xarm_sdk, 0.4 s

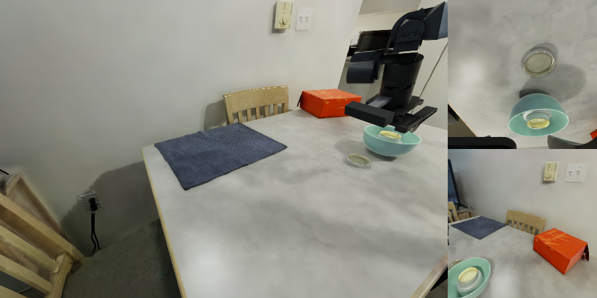R 364 3 152, -1 -37 -93, 100 -9 2, 74. Camera 183 636 351, 76 -40 -51, -48 -88 -3
arm.set_servo_cartesian([364.3, 3.2, 152.5, 178.5, 21.5, 84.5])
arm.set_gripper_position(850)

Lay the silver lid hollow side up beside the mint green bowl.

arm.set_servo_cartesian([357.4, 2.5, 141.2, 181.1, 21.5, 85.6])
